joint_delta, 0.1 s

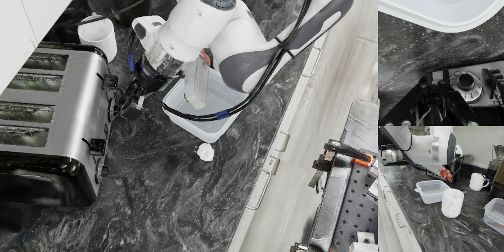R joints -74 65 69 -123 -85 153 30, 636 36 51, 45 32 -84, -29 94 20, 46. Camera 288 520 963, 19 -47 -86, -92 -38 0

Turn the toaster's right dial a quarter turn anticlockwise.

R498503501498497500501499
